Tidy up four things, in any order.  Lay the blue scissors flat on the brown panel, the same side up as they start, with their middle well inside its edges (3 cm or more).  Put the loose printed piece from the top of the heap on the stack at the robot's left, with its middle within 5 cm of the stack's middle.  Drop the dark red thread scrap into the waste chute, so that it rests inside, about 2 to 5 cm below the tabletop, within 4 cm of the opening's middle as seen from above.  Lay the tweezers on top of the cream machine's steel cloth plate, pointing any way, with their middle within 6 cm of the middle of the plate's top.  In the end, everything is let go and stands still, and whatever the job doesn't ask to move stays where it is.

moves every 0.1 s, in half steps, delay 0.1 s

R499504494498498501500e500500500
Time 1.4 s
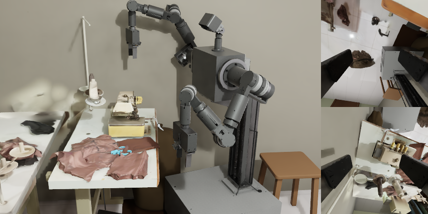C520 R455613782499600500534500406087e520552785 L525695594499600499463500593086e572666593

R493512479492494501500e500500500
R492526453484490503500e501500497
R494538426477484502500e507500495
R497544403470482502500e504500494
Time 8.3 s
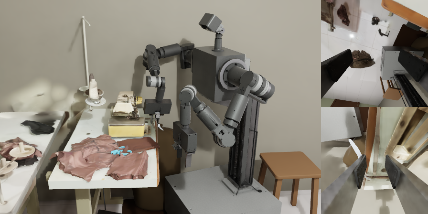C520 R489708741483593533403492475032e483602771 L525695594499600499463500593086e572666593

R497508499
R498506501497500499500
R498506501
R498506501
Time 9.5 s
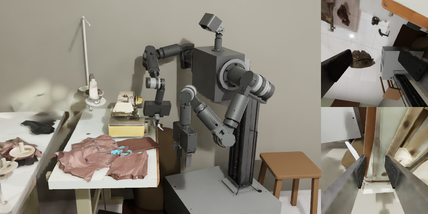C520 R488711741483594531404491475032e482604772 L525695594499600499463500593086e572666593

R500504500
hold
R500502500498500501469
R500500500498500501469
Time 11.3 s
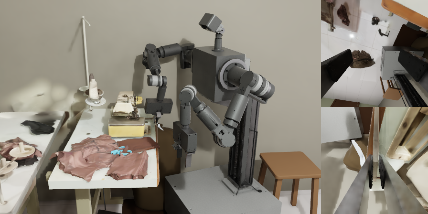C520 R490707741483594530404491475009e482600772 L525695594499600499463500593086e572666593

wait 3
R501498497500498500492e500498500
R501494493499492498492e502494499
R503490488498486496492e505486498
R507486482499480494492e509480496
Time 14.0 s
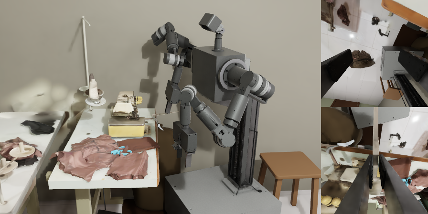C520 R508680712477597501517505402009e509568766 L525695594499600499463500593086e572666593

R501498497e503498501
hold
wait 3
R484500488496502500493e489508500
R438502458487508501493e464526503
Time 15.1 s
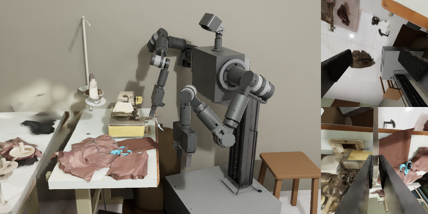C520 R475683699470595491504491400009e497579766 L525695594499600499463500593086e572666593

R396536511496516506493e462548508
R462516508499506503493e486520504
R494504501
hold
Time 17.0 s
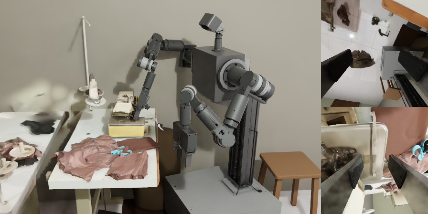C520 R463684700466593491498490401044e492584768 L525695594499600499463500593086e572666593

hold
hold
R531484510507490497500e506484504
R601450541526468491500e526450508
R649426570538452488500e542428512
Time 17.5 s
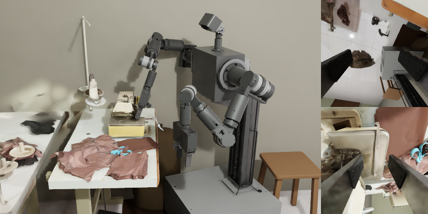C520 R473679705469595497508499400044e494580769 L525695594499600499463500593086e572666593

R620440565533458490500e538440512
R547474527514484496500e517476504
R507494506
hold
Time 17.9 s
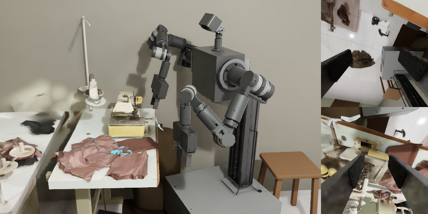C520 R488671712474596505527512404044e499572770 L525695594499600499463500593086e572666593

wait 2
R500504500e500498500
R498516501499498503500e504498498
R497530503498496505500e507496497
R497546508496496506500e513496494
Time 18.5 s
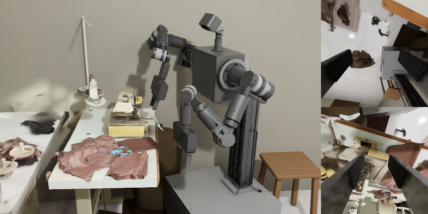C520 R488674713472596504527512404044e499572770 L525695594499600499463500593086e572666593

R493558514496496506500e516494491
R489566525496498506500e519494489
R488570533495500504500e521496489
R485574550e523496488
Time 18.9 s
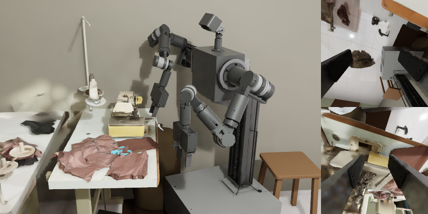C520 R486689718468595500528510405044e503571768 L525695594499600499463500593086e572666593

R480574563497502503500e522498486
R475566568495506502500e521498489
R473558582496510502500e521498489
R470546585495514502500e519500489
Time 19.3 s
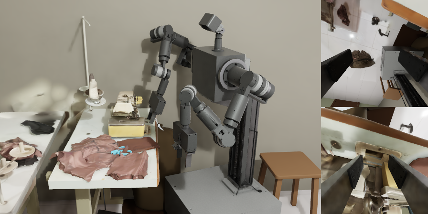C520 R482702731467594499525508403044e507571765 L525695594499600499463500593086e572666593

R467536589495514502500e520500491
R468522586495516502500e516500493
R468512577493516503500e515500494
R471504567493514503500e511500495
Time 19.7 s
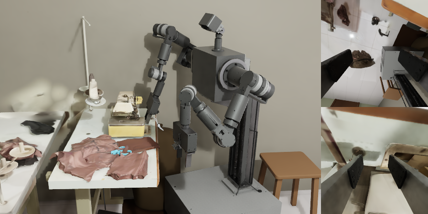C520 R474709751465594499511503401044e511571763 L525695594499600499463500593086e572666593

R476500554495514502500e509500496
R484498538495510502500e505500498
R491498524496506502500e504500498
R495498509e499498503
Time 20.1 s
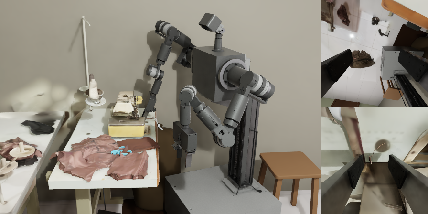C520 R470709761463593499504500400044e513571762 L525695594499600499463500593086e572666593

hold
hold
hold
hold
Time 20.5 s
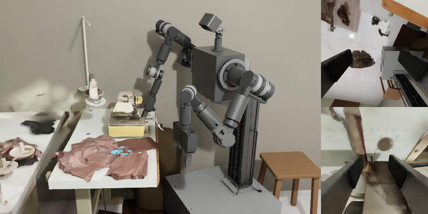C520 R470709760463593499504500400044e513571763 L525695594499600499463500593086e572666593

R497502499499496498467
R494502501499494498467
R494502501501494497488
R496502502
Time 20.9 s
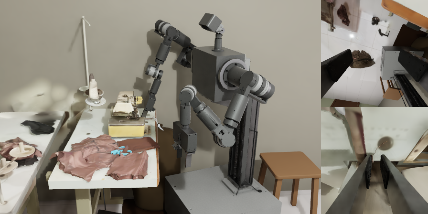C520 R469709761464593497507500400014e511571764 L525695594499600499463500593086e572666593

R496502502
R496502500500498500500
R496502500499496498500
R496502502
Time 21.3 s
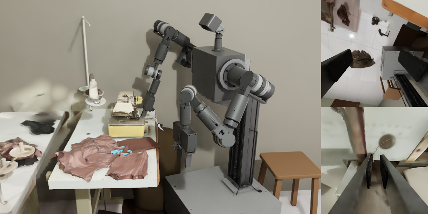C520 R468709761465593497509500400013e509571765 L525695594499600499463500593086e572666593

R496504502500496500500
R496504502
R496502502501498497500
R496502500501496497500e486498513
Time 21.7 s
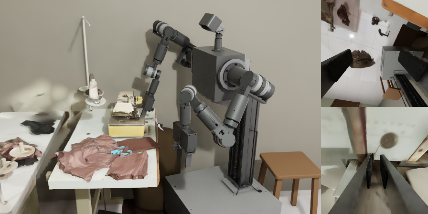C520 R467710761466594496511500401013e507571767 L525695594499600499463500593086e572666593

R496502500
R498502501
R496502502499496498500
hold
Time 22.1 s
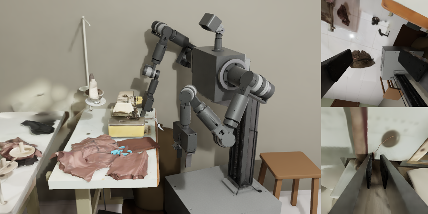C520 R467710761466594496513500401013e505571768 L525695594499600499463500593086e572666593

hold
hold
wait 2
R499502498
R499504498
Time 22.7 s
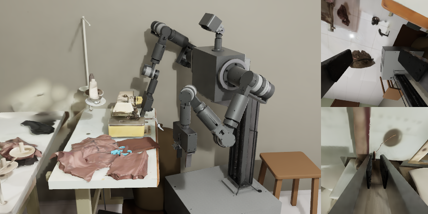C520 R466711761467594495514500401013e504571769 L525695594499600499463500593086e572666593

R502504499
R501506497
R499506498
R500504500
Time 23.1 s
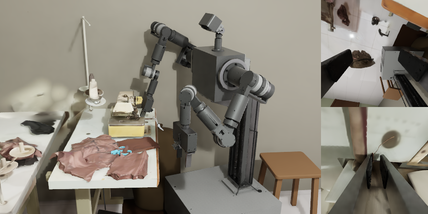C520 R467712761467594495514500401013e504572769 L525695594499600499463500593086e572666593

R500504500
R499506498
R499504498
hold
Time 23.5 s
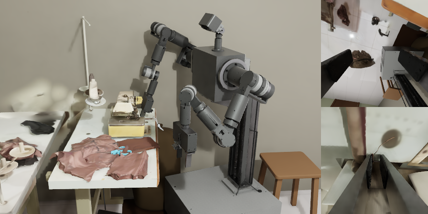C520 R467712760467594495515500401013e504572768 L525695594499600499463500593086e572666593

R500500500
R500500500
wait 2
R501502502
R503502501
R504504498
hold
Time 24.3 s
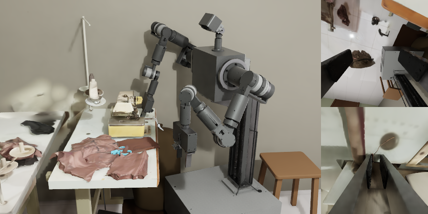C520 R467712760467594495514499401013e505572767 L525695594499600499463500593086e572666593

hold
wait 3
R503502497
R504502494
R506500493
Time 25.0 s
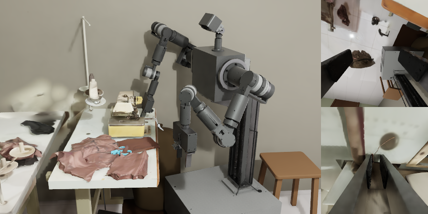C520 R467712760467594495514500401013e505573767 L525695594499600499463500593086e572666593

R505500496
R505500496
R505500496
R505500496
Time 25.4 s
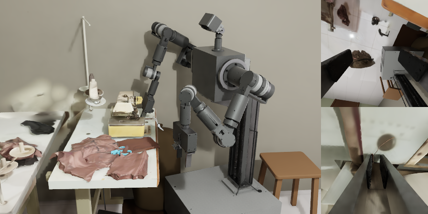C520 R468712759467594495514500401013e506573766 L525695594499600499463500593086e572666593

R505502496
R503502497
R503500497
R503500497
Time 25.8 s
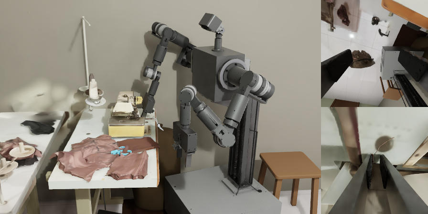C520 R469712758466594495514500401013e506572766 L525695594499600499463500593086e572666593

R504494498
R502488499
R500492500
hold
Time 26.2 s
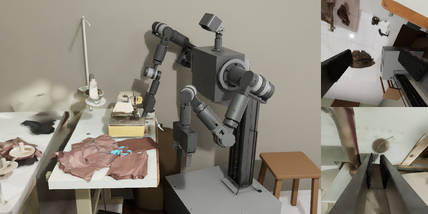C520 R470711758467594495514499401013e507572766 L525695594499600499463500593086e572666593

hold
hold
hold
R501500502500500500506
R499502503500500500506
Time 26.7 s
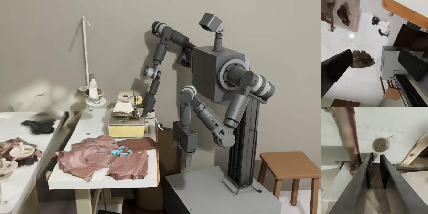C520 R470711758467594495514499401015e506571767 L525695594499600499463500593086e572666593

R497502503
R498502505
R498502505
R497500503
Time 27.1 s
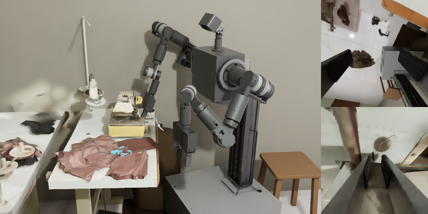C520 R469711758467594495514499401018e506571767 L525695594499600499463500593086e572666593

R499502503
R500504500
R500506500
R500506500
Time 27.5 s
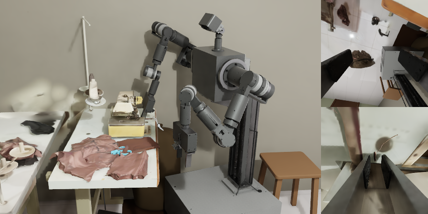C520 R469712759467594495514500401018e506572766 L525695594499600499463500593086e572666593

R501504502
hold
R500502500500500500495
R500502500500500500495
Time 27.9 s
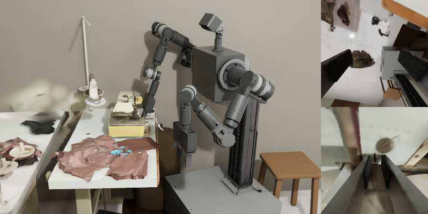C520 R469712759467594495515500401017e506573766 L525695594499600499463500593086e572666593

R500500500500500500495
R500500500500500500495
R500500500500500500495
R500500500500500500495
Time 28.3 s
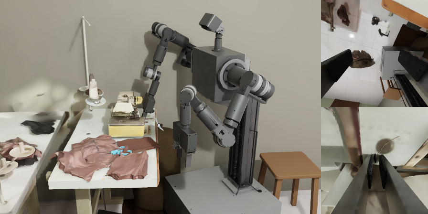C520 R469712759467594495515500401010e506573766 L525695594499600499463500593086e572666593

R500500500500500500495
hold
hold
hold
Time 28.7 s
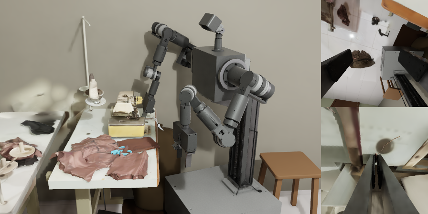C520 R469712759467594495515500401003e506573766 L525695594499600499463500593086e572666593

hold
R500500500500500500509
hold
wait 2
R500494500
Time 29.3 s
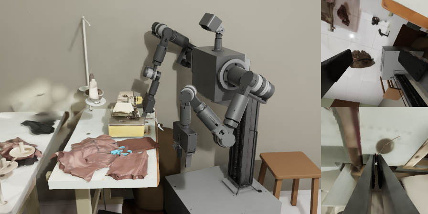C520 R469712759467594495515500401004e506572766 L525695594499600499463500593086e572666593

R500488500
R506480499
R513476501
R513476501
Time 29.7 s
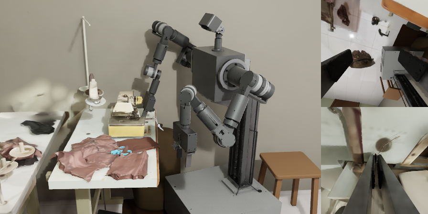C520 R470710759467594495514500401004e507570768 L525695594499600499463500593086e572666593

R506486499
R502496499
hold
hold
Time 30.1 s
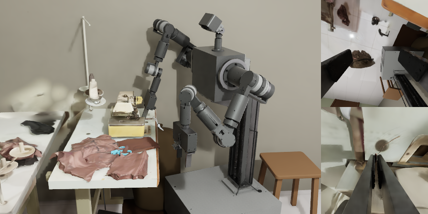C520 R471707759467594495514500401004e508568769 L525695594499600499463500593086e572666593

hold
R501504493e495502502
R508512473501498497500e487510499
R513518446502496495500e474520501
R515522426502498495500e468528497
R514518413503504497500e464536494
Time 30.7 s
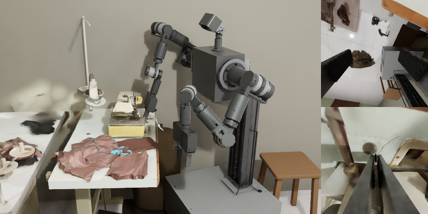C520 R473710751469595495516500401004e505571769 L525695594499600499463500593086e572666593

R513510409502506499500e463540495
R509504415499510498500e463540496
R501498428497514499500e469538498
R497494449498514501500e476530500
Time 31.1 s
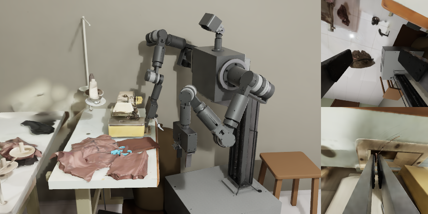C520 R475711732470595498509500400004e498578768 L525695594499600499463500593086e572666593

R499496472500508500500e485518500
R500498489e494508501
hold
hold
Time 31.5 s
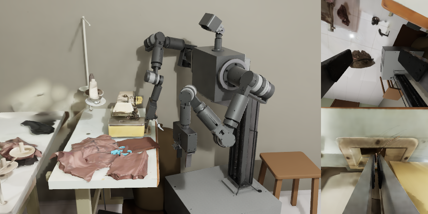C520 R475710727470595499504500400004e495582768 L525695594499600499463500593086e572666593

hold
hold
R500500500500500500514
R500500500500500500509
hold
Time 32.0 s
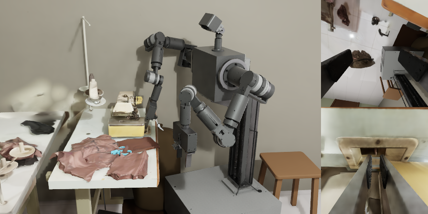C520 R475710727470595499504500400014e495582768 L525695594499600499463500593086e572666593

hold
hold
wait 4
R504490500
R512480501
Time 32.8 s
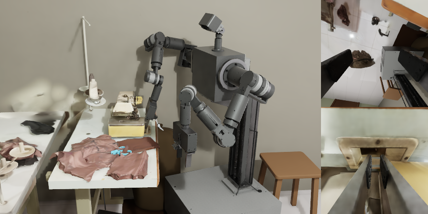C520 R475710727470595499504500400014e495582768 L525695594499600499463500593086e572666593

R507484501
R500496500
hold
hold
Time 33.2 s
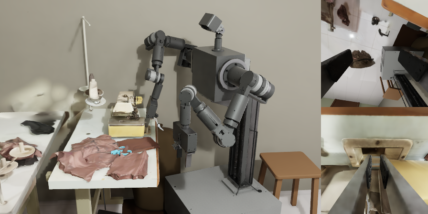C520 R476708727470595499504500400014e495579770 L525695594499600499463500593086e572666593

hold
R525480511500502491500e489486525
R570438524502502471500e471462569
R578424523501500467500e470460581
R539458509497502484500e486480543
R504490500
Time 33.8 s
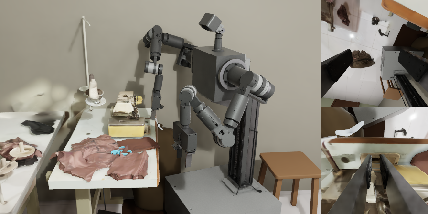C520 R488696731487599499504500400014e491574779 L525695594499600499463500593086e571666593

hold
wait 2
L485502506e495498502
L449506527502498505500e477492512
L405508553507496510500e459484522
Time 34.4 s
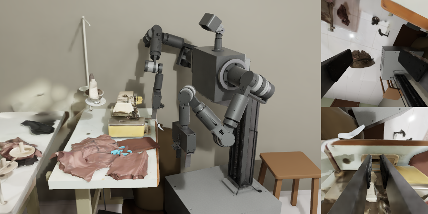C520 R488696731487599499504500400014e491574780 L522696595499600500463500593086e570665593

L374510571506494513500e444474531
L353508582504494518500e434464538
L349502588500496520500e433458542
L358496584497496519500e436454543
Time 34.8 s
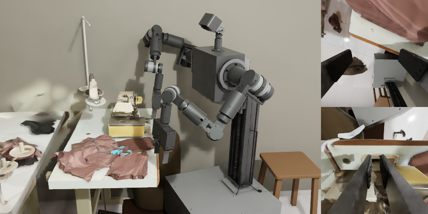C520 R488696731487599499504500400014e491574780 L494698611488599503459493591086e559660600

L382494569496496517500e448456540
L407492556496498515500e460464533
L445494533496500511500e477478521
L481496511e492492508
